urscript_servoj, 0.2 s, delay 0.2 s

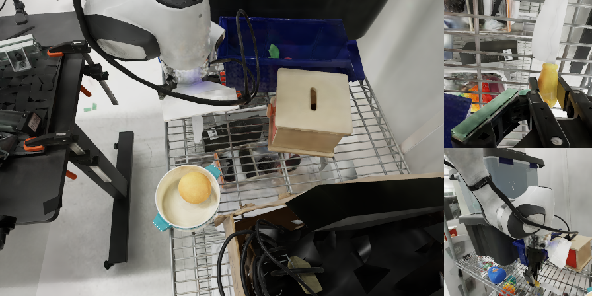R joints -19 45 14 -107 2 148 -110, 613 -21 32, -3 20 -98, -99 -17 -1, 25. Camera 658 -428 584, 3 45 -89, 100 -6 0
servoj([-0.3316, 0.7782, 0.2495, -1.8685, 0.0409, 2.5819, -1.9258])
rq_move(184)

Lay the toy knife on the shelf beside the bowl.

servoj([-0.6173, 0.5696, 0.3741, -1.9666, 0.1739, 2.3656, -2.1683])
rq_move(254)
